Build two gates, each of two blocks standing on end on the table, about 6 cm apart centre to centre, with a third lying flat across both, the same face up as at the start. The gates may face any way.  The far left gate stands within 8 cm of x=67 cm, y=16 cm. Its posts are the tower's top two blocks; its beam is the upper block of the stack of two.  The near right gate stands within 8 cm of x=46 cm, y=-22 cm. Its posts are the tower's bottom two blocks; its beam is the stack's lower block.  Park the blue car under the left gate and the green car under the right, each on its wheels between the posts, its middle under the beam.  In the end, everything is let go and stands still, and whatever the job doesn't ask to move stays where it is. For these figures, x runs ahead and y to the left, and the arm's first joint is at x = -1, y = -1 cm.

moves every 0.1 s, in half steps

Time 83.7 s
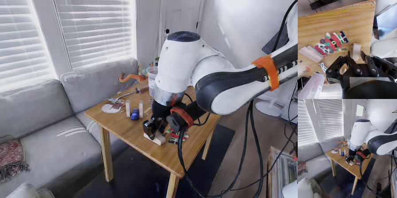C532 R505604356487598513426499433046e627502335

R484508502
R484508502
R486508501
R489506499
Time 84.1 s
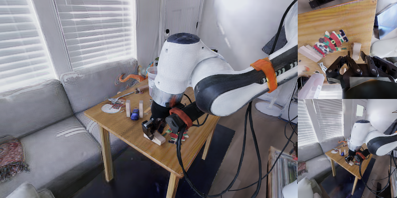C532 R504605357486598514426499432046e627503336

R491502496
R493498496
R495496497
R498496499
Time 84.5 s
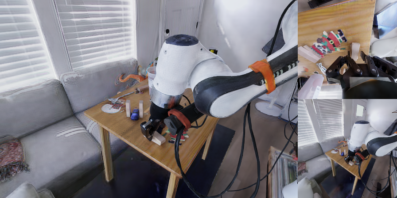C532 R503605356486598514426499433046e626503336

hold
hold
hold
hold
R502500501500498498460
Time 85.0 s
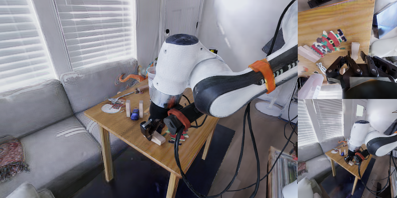C532 R503605356486598514426499433045e626503337

R502500501500498498460
R502500501500498498460
R502500501500498498466
R502500500500498498475
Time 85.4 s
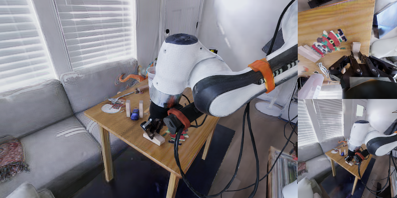C532 R503605356486598514426499433024e626503337

R502500500500498498476
R502500500500498500476
hold
hold
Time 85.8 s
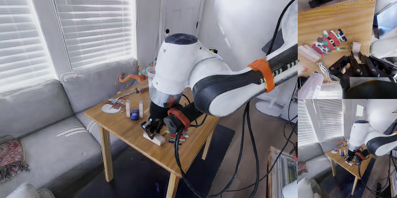C532 R503605356486598514426499432024e626503337

hold
hold
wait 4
R500480500500496500490
R500460500500494500490
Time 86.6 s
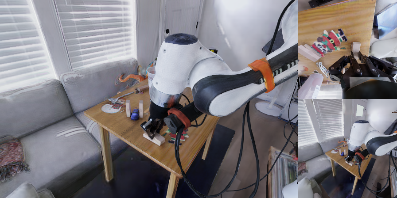C532 R503604356486598514427499431024e626503337

R487434522500480500490
R476414543500468500490
R465414565500460500490
R459424574498458500490
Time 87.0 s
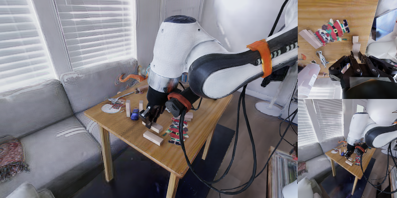C532 R499594362483598512439499421024e626503337

R461444567498464499490
R454458565496464499490
R447464567495464497490
R447470561493466498490
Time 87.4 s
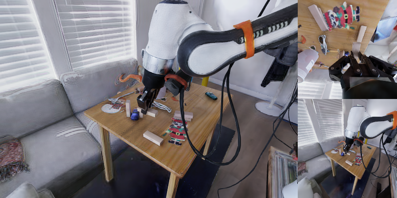C532 R495587372481598510455500411024e624504342

R445470567494464500490
R440472573494462500490
R445474569496466499490
R445482567496468499490
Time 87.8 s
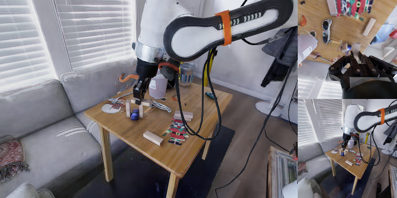C532 R488583381480598504471499404024e618508349

R450488564496472499490
R453494559498474499490
R460496553498478500490
R466496546500484500490
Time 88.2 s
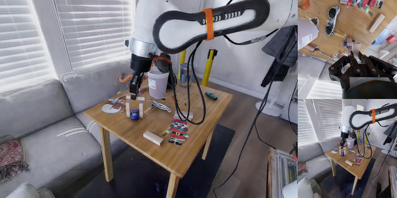C532 R483583388480598500484497401024e612513356

R475502533500488500490
R484506525500492500490
R487510516502492500490
R491512513502494500490
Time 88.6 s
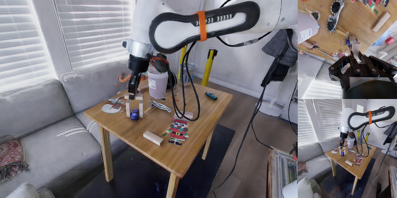C532 R481585390480598499489496401024e610516358

R491512513502494500490
R491512513
R491506513
R489502513
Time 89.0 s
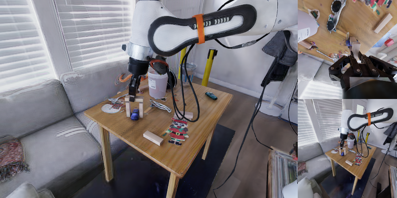C532 R481588390481598498491496400024e609517359

R489496513
R489494513
R489494513
R491494513
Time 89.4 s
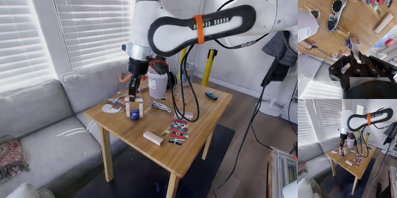C532 R481588391481598499491497400024e609517359

R490494509
R493496504
R494498501
hold
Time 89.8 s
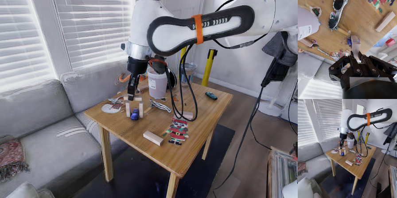C532 R480587392481598499492498400024e609517360

hold
hold
hold
hold
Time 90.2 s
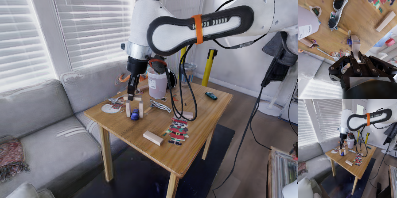C532 R480587392480598499492497400024e609518360

hold
hold
hold
hold
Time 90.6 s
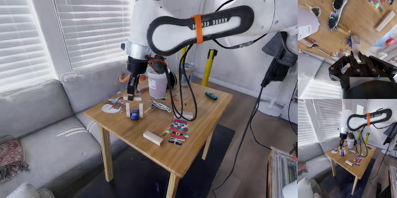C532 R480587392480598499491497400024e609518360

R502508500
R502514500500498500490
R500518500
R500518500
R500520500
R502520500
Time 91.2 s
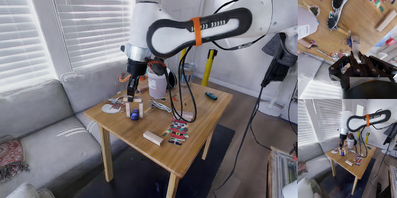C532 R479589392480598498491497400025e608518361

R502516500
R504512501
R504508501
R504508501
R504508501
R504508501
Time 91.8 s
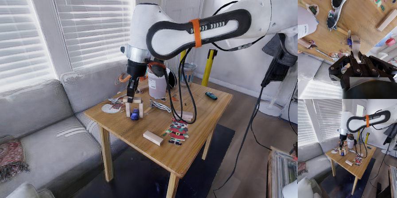C532 R479590392480598498491497400025e608518361

R506508500
R506508499
R508508498
R508508498
R508500498
R508494498
R508486498
R508480498
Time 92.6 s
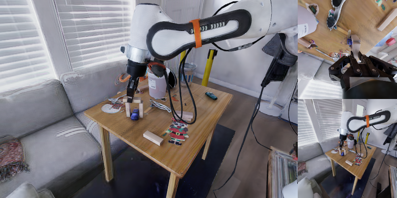C532 R479590392479598499491497400025e608518361

R508480498
R508480498
R508480498
R508480498
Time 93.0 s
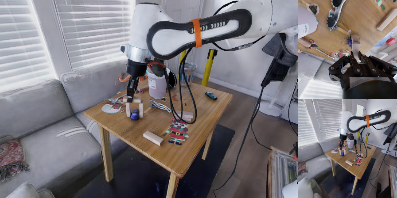C532 R479589392480598499491497400025e608518360

R508482498
R504486499
R502494500
hold
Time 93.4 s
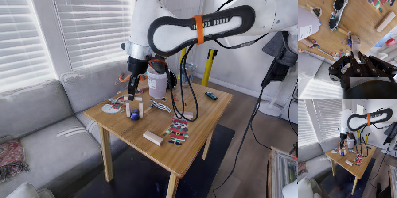C532 R480587392480598500492498400024e609517360

R496502499
R496504499
R496504499
R496504499
R496504501
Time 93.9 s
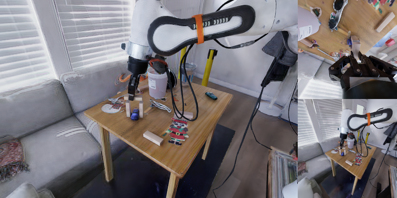C532 R480587392480598499492497400024e609517360

R496502501
R496502501
R496502499
R496500499
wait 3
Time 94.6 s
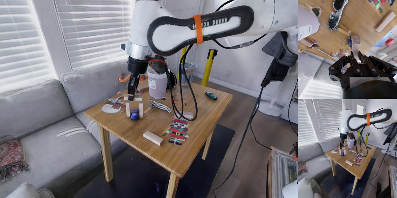C532 R480587392480598499492497400024e609517360

hold
hold
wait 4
R500508502
R500512502
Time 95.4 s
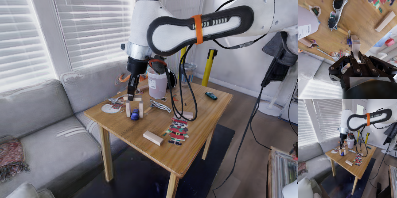C532 R480587392480598498492497400024e609518360

R500518502
R500520500
R500520500
R500514500
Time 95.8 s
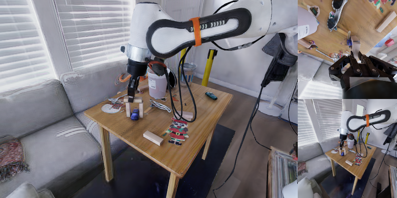C532 R480590392481598498492496400024e608518361

R500510500
R500506500
R500506500
R500506500
R500506502
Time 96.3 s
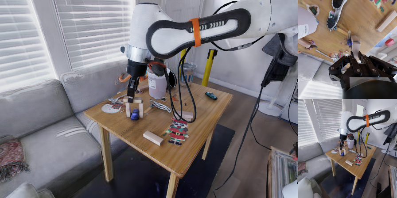C532 R479590392481598498492496400024e608518361

R502506501
R504506501
R508506500
R508506500
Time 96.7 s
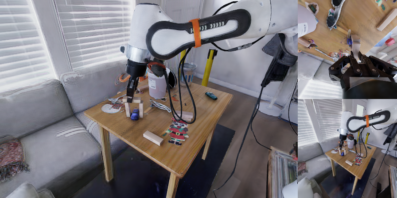C532 R479590392479598498492496400024e608518361

R510506500
R508506500
R506506500
R506506500
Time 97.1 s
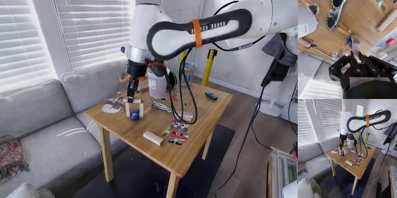C532 R479590392480598499492497400024e609518360

R504506501
R504506501
R504500501
R504492501
R508488500
R514484499501498498490
R518482498
R522482497503498497490
R520482497
R514482499
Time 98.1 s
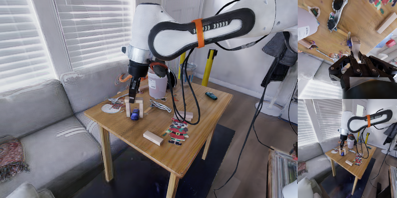C532 R481590391481598500493498400024e609517359

R511482501
R507482502
R505482505
R505482503
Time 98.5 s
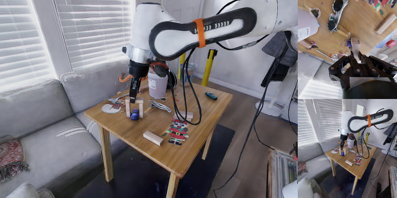C532 R482589391481598500493499400024e610516359

R505484503
R504488501
R504492499
R501498496
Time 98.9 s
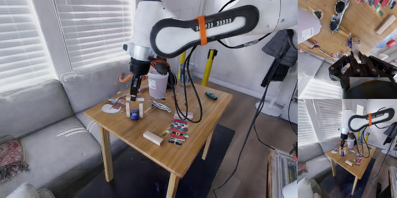C532 R482588392481598501493500400024e611515358

R499500496
R497500497
R497500497
R496500499
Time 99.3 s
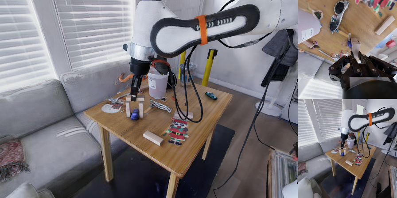C532 R483587391481598501493499400024e611515358

R496502499
R496502499
R496502499
R496502499
R496502501
R496502501
R496502501
hold
R496498501
hold
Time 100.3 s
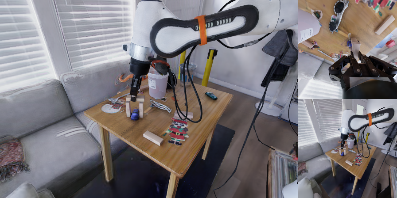C532 R482588391481598500493499400024e611516359

hold
hold
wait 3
R498506499
R494510500
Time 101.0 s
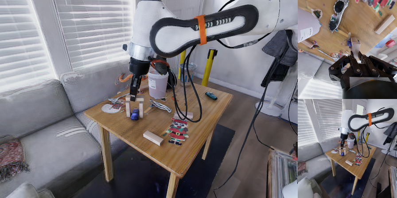C532 R482588391481598500493499400024e610516359

R494510500
R494512500
R494512501
R496508501
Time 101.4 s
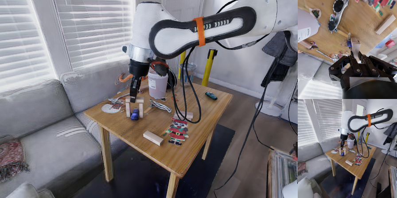C532 R482589391481598499493498400024e610516359

R494506501
R494502501
R494502501
R494500501
R494500501
R494500501
R494500501
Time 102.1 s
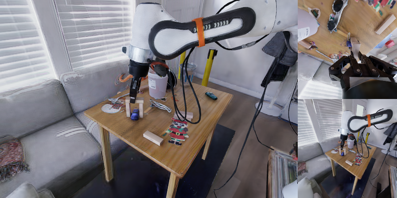C532 R482590391481598499493498400024e610517359

R497502503
R499502504
R501502506
R501502506
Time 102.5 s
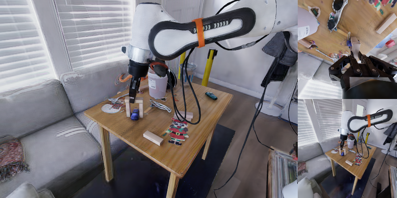C532 R481590391481598500494498400024e610517359

R503502503
hold
hold
hold
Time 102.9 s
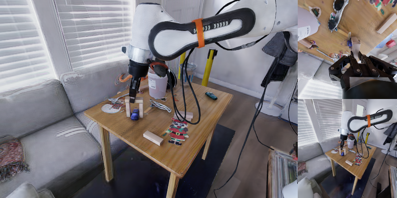C532 R481590392481598500493499400024e610517359

R501502498500502500522
R502502500500502500522
R502502500500502500522
R502500500500502500515
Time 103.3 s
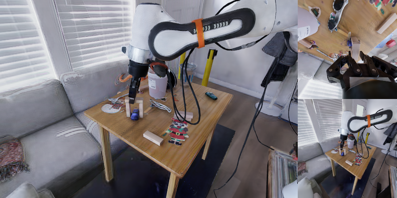C532 R481590391481598500493499400043e610517359

R502500500500500500506
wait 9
R506480499
R510462500
R534442498500502508500
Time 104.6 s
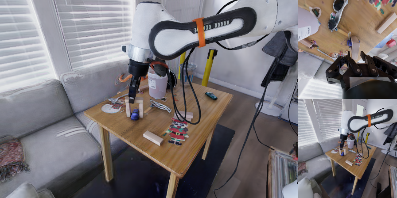C532 R481588392480598501493499400046e611515358

R561430495500504515500
R588446490501506520500
R612468486503504520500
R621492482505504519500
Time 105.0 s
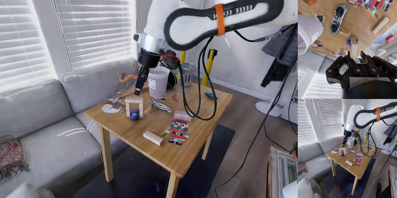C532 R489579391469595501490498401046e621508350

R627510479504504517500
R627516481507506519500
R623518482507506519500
R622518486509506518500
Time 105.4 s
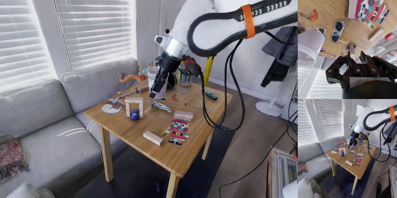C532 R503581389460592502488497401046e634501334

R623518488509506518500
R616516487509506518500
R612516484509506520500
R608516479507506521500
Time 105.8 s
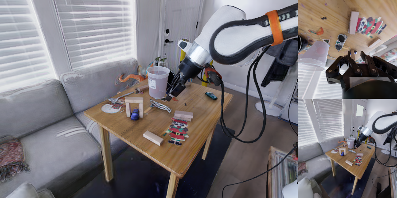C532 R519584388451587507484499401046e645500319

R604516478507504521500
R602520479507504521500
R602522479507504521500
R597522478507502521500
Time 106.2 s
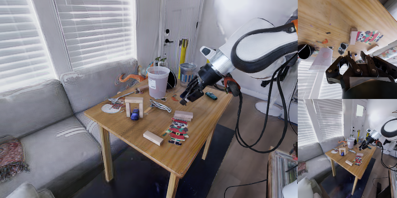C532 R533587387443581511480499402046e656501310

R587524478507502521500
R573524480507500519500
R559522481506500515500
R546518484505500511500
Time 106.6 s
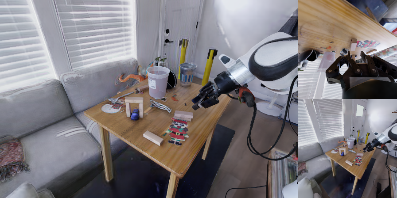C532 R545591386437576514478500402046e667504306

R534512487502500510500
R520506489502498508500
R504506493502498508500
R493508496503496505500
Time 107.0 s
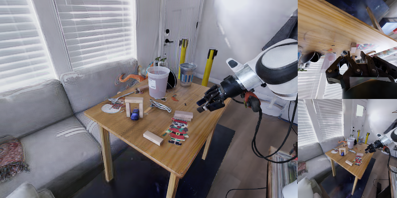C532 R549593385434574516477500403046e671505305

R487512497503496505500
R483514498
R480518501501498504500e474486527
R480518503
